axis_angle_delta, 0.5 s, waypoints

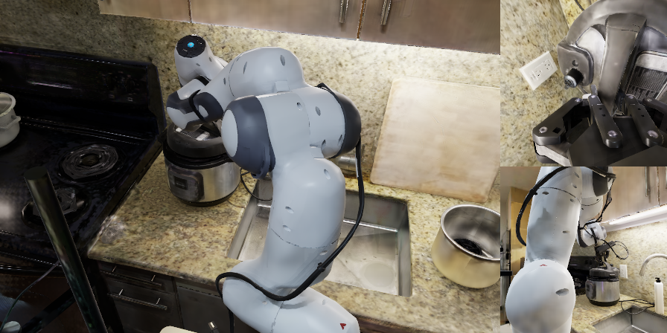R 604 364 445, 53 16 -83, -82 35 -46, 26. Camera -416 -33 1098, 76 18 -62, 23 -97 0

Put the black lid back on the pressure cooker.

position: -0.4 0.1 -0.4; rotation: -0.59 0.81 0.02 0.3; gripper: 6.2
